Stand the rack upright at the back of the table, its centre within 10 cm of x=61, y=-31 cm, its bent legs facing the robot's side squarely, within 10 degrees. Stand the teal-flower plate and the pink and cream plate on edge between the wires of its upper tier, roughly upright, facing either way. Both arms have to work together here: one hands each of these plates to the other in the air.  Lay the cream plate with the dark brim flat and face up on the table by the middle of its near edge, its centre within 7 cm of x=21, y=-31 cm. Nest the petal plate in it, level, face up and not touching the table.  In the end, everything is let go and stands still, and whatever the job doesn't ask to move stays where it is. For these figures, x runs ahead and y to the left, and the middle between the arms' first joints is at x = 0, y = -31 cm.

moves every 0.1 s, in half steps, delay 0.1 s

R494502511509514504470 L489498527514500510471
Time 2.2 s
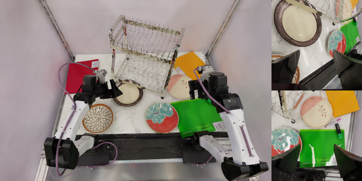C558 R584678358495565576597485519084 L470698364555558560581446478084

R488504523520528506470 L478498555530498517471
R465520531529536511478 L470502577539498525479
R448522538535542514500 L463504593548498529500
R455512539538544515500 L464500588546498528500
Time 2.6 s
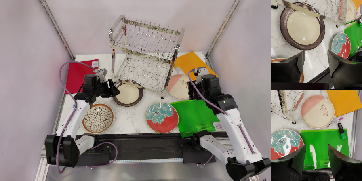C558 R577685359498563578598486513054 L468701370551556565585454474055

R457508543540546519500 L464496586546496526500
R457510543540546519500 L465492582544496526500
R449522540538544519500 L463492582544496526500
R456516535532538516500 L467490572539498521500
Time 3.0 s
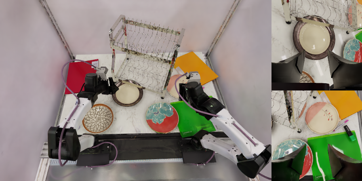C558 R568691362505552585599490500054 L464704380544551574589468469055

R459518532530538517500 L467488570537498521500
R459518528531536514500 L468488569539498521500
R448528524531534514500 L469488571539496523500
R457524520527530511500 L471490561534496520500
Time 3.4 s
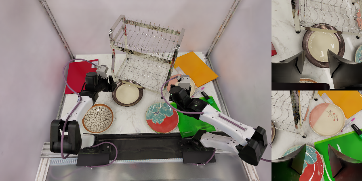C558 R559699365513546588599492489054 L461706388540546579592479466055

R459526520526528509500 L471490561534496520500
R463520519524526508500 L471488559532496518500
R460524516523522506500 L470490557532496516500
R466524513519520504500 L473490550527496515500
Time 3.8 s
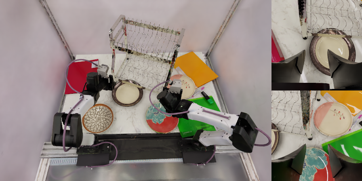C558 R551706367520542589598493481054 L458709394536542583593489465055

R472510514519518504500 L476486543525498514500
R484496511517516505500 L480480534523498512500
R488486510517512505500 L481486530520498510500
R490478510515510505500 L483492528516498509500
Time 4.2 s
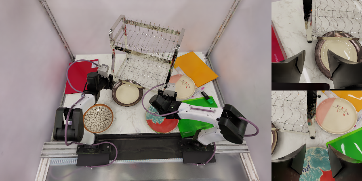C558 R547712367524540588597493477054 L456710398534538586594494465055

R488478510515508503500 L483500526514498508500
R490482510513508502500 L485502525512498508500
R489484508512508500500 L484500523512498508500
R489484508510506500500 L484498523512498508500
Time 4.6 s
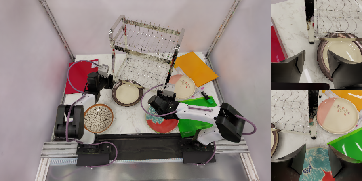C558 R546713368524539589597494476054 L456712399533538586594497465055

R489482508510506500500 L484498523511498506500
R493480507510506500500 L485494519511498506500
R493478507513506502500 L487488517511498504500
R495476507513506502500 L489484514511498504500
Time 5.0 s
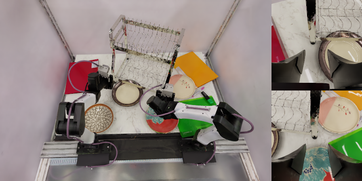C558 R545714368525539589597493476054 L455714401533538586594498465055

R497476507513506502500 L488484512511498504500
R499478506510506500500 L488484512511498504500
R499478506510506500500 L488484512511498504500
R499480506508506500500 L490486510509498502500
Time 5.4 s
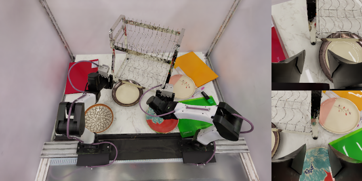C558 R545712368525537589597495475054 L455713401532537587594499465055

R501486504506504499500 L493492507507498503500
R502494502 L497498505
R504500499 L500500500
R502504498
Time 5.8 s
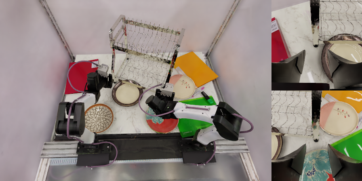C558 R545710369527534590596496473054 L453712403531534589594502466055

R502504498
hold
hold
hold
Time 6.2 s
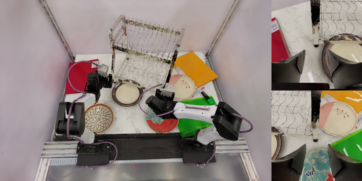C558 R545711369527534590596495473054 L453712403531534589594502466055

hold
R493506528499496504500 L507504527500498498500
R489510549500494508500 L511506549502496498500
R486512554500492508500 L513504555
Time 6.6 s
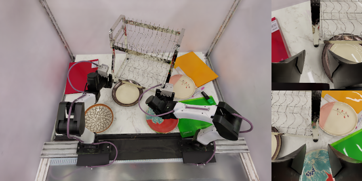C558 R544710371527534590596496473054 L453715404530536588594501467055

R492520554499492506500 L516490562507496497500
R494522544497490505500 L522472559511498496500
R499526539496492503500 L523468557511500496500
R506526531496494501500 L522474549509500494500
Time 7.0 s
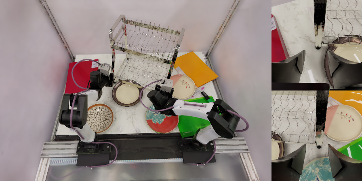C558 R544712378526534590596499473054 L454718410529538588595502468055

R505524524496494501500 L518478541507500495500
R507524517496494499500 L517478537507500495500
R509524517496494499500 L519478535507500495500
R509524515496494499500 L519476535507502495500
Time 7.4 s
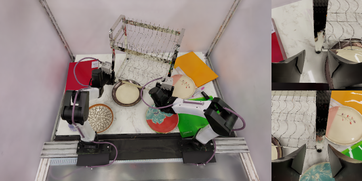C558 R545713382527534590596498472054 L455720413529538588595502468055

R509526515496496499500 L519476533507502495500
R508522509496496499500 L518476529507502495500
R509520502 L518476521505502495500
R506516501496496501460 L516476517505502495460
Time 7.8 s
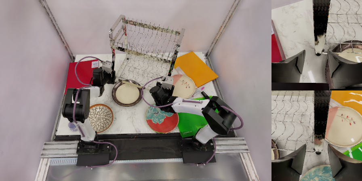C558 R547714383528534590596497472054 L456720415529538588595502468055

R506514499496496501460 L516474517507502495460
R504512499496496501460 L514474518507500495460
R498512500496494503480 L514474518507500495483
R498512500496494503480 L514474518505500495490
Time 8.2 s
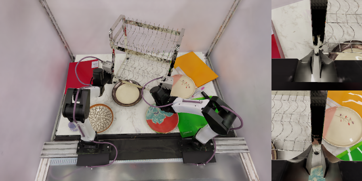C558 R547715383529534589596496471020 L456720415529538588594502467000

R498512500496494503480 L513476516505500495500
R498512500496494503490 L511478514505500495500
R498512500496494503490 L508482511
R500510498496496501490 L506484509
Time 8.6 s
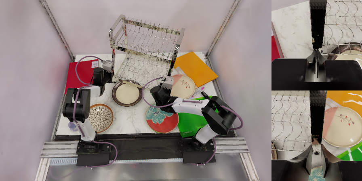C558 R548715384528534590596497471020 L457719416529537588595501468000

R499510496496496501490 L505486507
R499510494494496499490 L505488505
R499510494496496499490 L505490505
R499510494496496499490 L503490504
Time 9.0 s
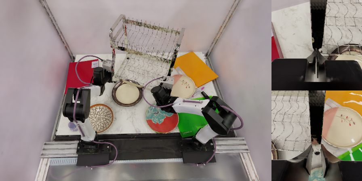C558 R548715384527534590596498471020 L457718417529536588595500468000

R499510494496498499490 L503490504
R499510494495498497490 L503490504
R499510494 L503490504
R499510494 L503492504
R499510496 L503492504
R499508496 L503492504
R502508498 L503492504
R502508498 L503492504
R502508498 L503492504
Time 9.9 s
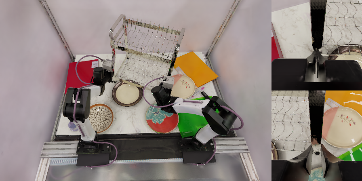C558 R548715384527534590596499472020 L457718417530536588595501468000

R501508496 L502494502
R501508496
R501508496
R501508496
R501508496
R501508496
R498506498496498499514 L500500498500500500540
R496506499496496499514 L498504498498500500540
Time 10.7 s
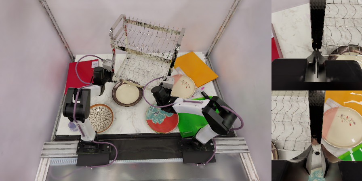C558 R548715384527534590596499472020 L458718417530536589595501468007

R496506503496496499513 L501504504498500500533
R501482516509504502500 L498516502492498502500
R503462528517510505500 L493538495484496503500
R508456531522512506500 L490552492478494504500
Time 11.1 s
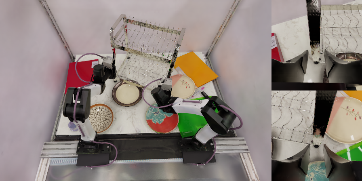C558 R546722381520545587598493481033 L460710422533526591594503466040

R513454534523516504500 L490560492476494505500
R515452534525516503500 L488562492476494505500
R512450532525518503500 L485564487476494505500
R512450530525518505500 L482566481476494505500
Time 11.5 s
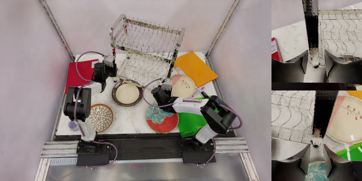C558 R547722381520546587598492481033 L462708424533524591594503465040

R510448531525518505467 L482568479474494505460
R510448531525518505467 L482568479474494505460
R510448531527518505478 L481568477474494505475
R510448531527518505500 L485568476475496507481
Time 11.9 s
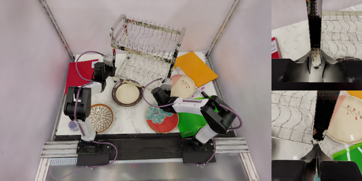C558 R547723381520546587598492481000 L461708424532524591594502466020

R510448531527518505500 L485570476475496507481
R509452527525516505500 L485568476475498507481
R508458523521514504500 L485568476477498506490
R508460521519514504500 L485566476477498506490
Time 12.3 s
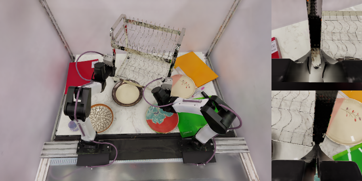C558 R547721383521543588598494479000 L461708424532524591594502466020

R508462519519514504500 L490566478477498506490
R507466517515512503500 L491564475477498506490
R505472515513510504500 L491564475477498506490
R504478509509506502500 L492560477479500506490
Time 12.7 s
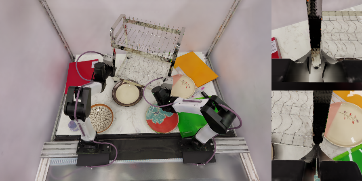C558 R548718384524538589597496475000 L461708424532524592594501466020

R502486508506504501500 L494560477479500506490
R501490504 L494558477479500506490
R501492504 L494558477479500506490
R500494502 L494558477479500506490
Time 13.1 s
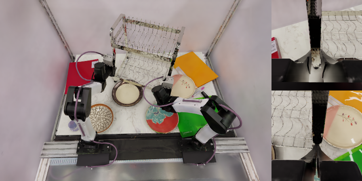C558 R548717385526536590596496474000 L461708424532524592594501467020

L494558477479500506490
L494558477479500506490
L494558477479500506490
L494558477479500506490
L494558477479500506490
L494558477479500506490
L500500500500500500490
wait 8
R503490493497498496540
R508480488493498493540
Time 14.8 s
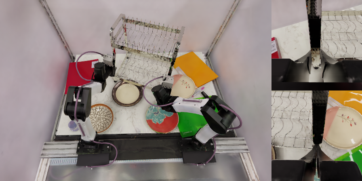C558 R548716385526535590596497473006 L461708424532524592594501467020

R505462495495496493539
R508458498493494493509
R507474507492492491505
R507490517490492492500
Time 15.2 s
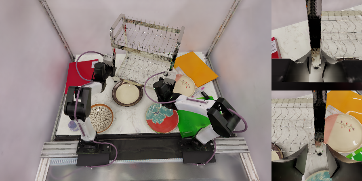C558 R549704388527531591596502471045 L461708424532524592594501467020

R505512515488492492500
R500526508486490492500
R494538503484488493500
R490544500484488493500
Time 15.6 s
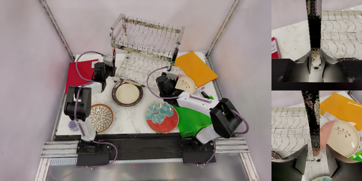C558 R552700392529530591595501469045 L461708424532524592594501467020

R489544496484488493500
R486546492484490493500
R484546491485488495460
R484544491487488494460
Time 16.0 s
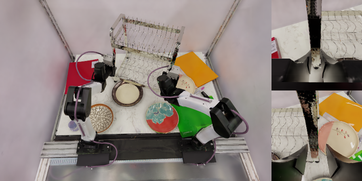C558 R553700393530530590595501468033 L461708424532524592594501467020

R484544489487488494467
R491546487486492492480
R491544487486494492480
R493544487486494492480
R493544487486494492490
R496542489486494492490
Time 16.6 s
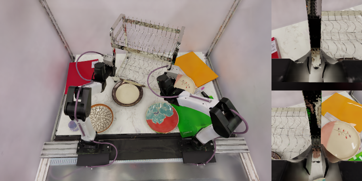C558 R552700393528530591595501470020 L462708424532524592594501466020

R496542489487494494490
R498542488487494494490
R496542489487494494490
R496542489487494494490
R496542489487494494490
R496542489487494494490
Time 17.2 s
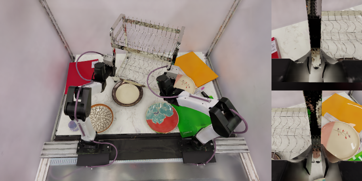C558 R552700393529530591595500469020 L462708424532524592594501466020

R496542489487494494490
R496542489487494494490
R496542489485494495490
R496542489485494495490
R496542489485492495490
R500500500500500500490
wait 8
R483498516500486500490 L483498497500488500490
R470496532500472502490 L468494494502478498490
R465494553502464502490 L454496484502468498490
R460496567500456502490 L444496474502458498490
R455496574500452502490 L438498465500454498490
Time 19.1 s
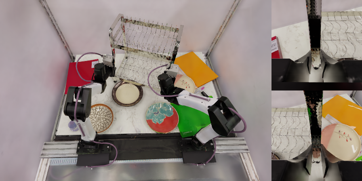C558 R552700398523529593597499476020 L459708423527522594596501472020

R455496572500452502490 L438498465498454498490
R456496557500458502490 L448498471496462499490
R460498546500464502490 L457498476496468499490
R462498538500468502490 L461498477496472499490
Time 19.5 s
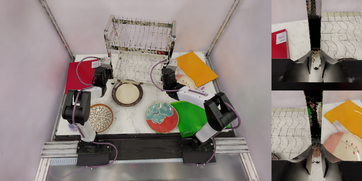C558 R550700408511529595599499488020 L455708419513522597599501486020

R464498535500470502490 L463498477496474499490
R465498531500472502490 L465500478496476499490
R468498524498476502490 L470500481496478499490
R474500521498480502490 L474500483496482499490
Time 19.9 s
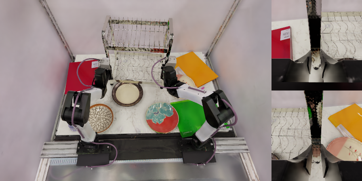C558 R548700412505529596600499495020 L453708418507522597600501493020

R476502521498482502490 L478500482496484501490
R477502521498482502490 L480500481496484501490
R480504522496484503490 L482500479494486501490
R483504516496486503490 L482500483494488501490
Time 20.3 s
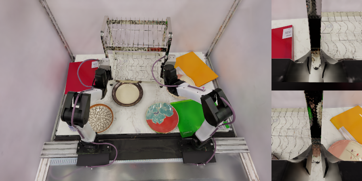C558 R548700415502529596600499498020 L452708417504522598600501496020

R484504511496488503490 L485500485494490501490
R487504505498490502490 L487500486496492501490
R486504503498490502490 L487500486496492501490
R487504505498490502490 L487500486496492501490
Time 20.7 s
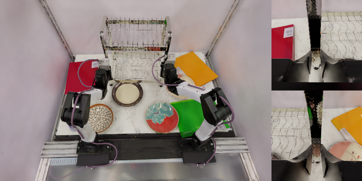C558 R547700416501529596600499500020 L451708416502522598600501497020

R486504503498490502490 L487500486496494501490
R488504502498492502490 L490500490496494501490
R488504502498494502490 L490500492496496501490
R490504500498494502490 L493500495
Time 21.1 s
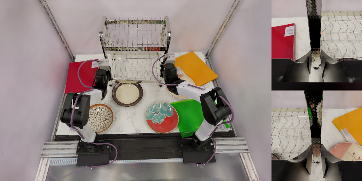C558 R547700416499529596600499502020 L451708415500523597600501499020

R492504500 L493500497
R494504499 L493500497
R492504500 L493500497
R494504499 L493500497
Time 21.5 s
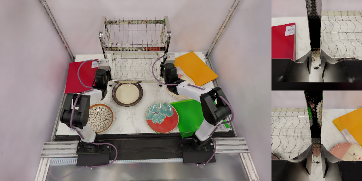C558 R546700416498529596600499502020 L451708415500523597600501500020

R494504499 L496500499
R493504497
R495504497
R495504497
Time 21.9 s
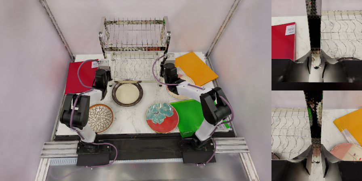C558 R546700416497529596600499503020 L450708415500524597600501500020

R495504497
R495504497
R495504497
R495504497498500502531 L498500500500500500531
R495504497498500502531 L498500500500500500531
R498502498498500502529 L498498502500500500529
R515484501504508499500 L514442528524500489500
R519466504510512498500 L523410546538502487500
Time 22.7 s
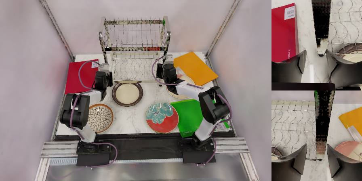C558 R543706415491535593600502509050 L447720408497542591600508500050

R522466506512512498500 L524408548540500484500
R522466506510512498500 L522408549540500486500
R523472504508514498500 L517418544536498487500
R522478500506514499500 L508438531529498490500
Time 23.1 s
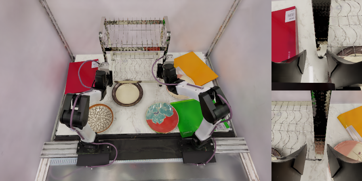C558 R545704416495534594600501506050 L447716411497536593600506501050

R507484472500504502500 L503446495522500498500
R493490442495494507500 L501446465521500504500
R484494430493488507500 L501442453520502506500
R495506420486484513485 L512436437523508514506
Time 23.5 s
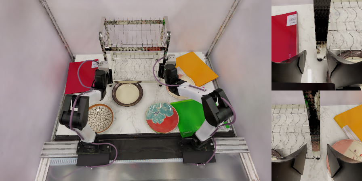C558 R546701410495532594600502504050 L448713408497534594600505502050

R507522419479480518485 L522434435527512521506
R517538421475480517489 L526452434523514526500
R528548421469478520500 L530460433522518532500
R534554424466478525500 L529460437521520537500
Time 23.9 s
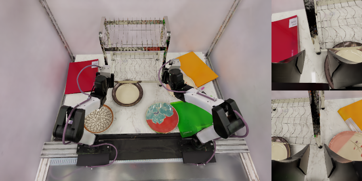C558 R549700399486537592599511511035 L452707398501528596599514495055

R528554434468478522500 L524464446521516533500
R527558428466476525500 L528464446521518535500
R520556423466472527500 L529470441519520537500
R515552430468474524500 L522480447517516533500
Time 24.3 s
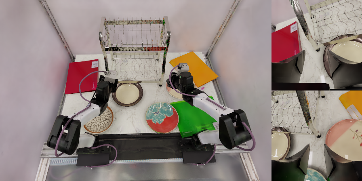C558 R557705391475545586596524515035 L458703390508523597594530485055

R516550426468474524500 L526476442517518535500
R513550420468470524500 L527474440519518537500
R508548427472472522500 L522482447514516532500
R511550420468472524500 L524480444517516535500
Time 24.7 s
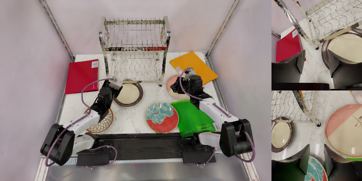C558 R564710382465551579592536517035 L464700381517519597586545476055

R508548415468470526500 L522480443517516537500
R502544424472472524500 L515490450514512532500
R506546415470472526500 L522486443515516536500
R501544410469468530500 L520484443517514537500
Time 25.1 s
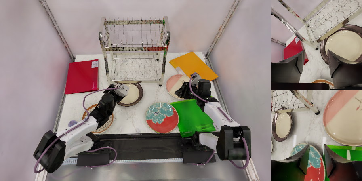C558 R568714375455555571586547518035 L469696374523516596577558472055

R497540421474472525500 L515492452514512532500
R500540413471472528500 L520490445515514536500
R492540406470470532500 L520488443515514538500
R488532419475472529500 L512492455514510532500
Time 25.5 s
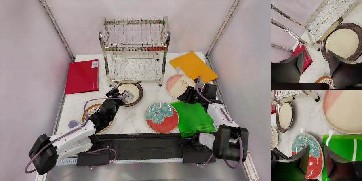C558 R572718366445557562580558518035 L474693365531515594563571468055

R491540410472474532500 L520488447515514534500
R487538403470472536500 L518486448517514537500
R484530418476474533500 L514490459514510530500
R485528413472478536500 L523482451516514530500
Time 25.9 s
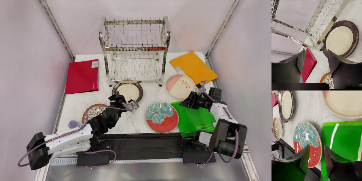C558 R576724357437558552573567513035 L481691355541516590546582465055

R481522410475476539500 L523476451518512531500
R479512425479478537500 L519474460515510526500
R483514422475482537500 L528464454517514525500
R483510422477480537500 L525458452519514527500
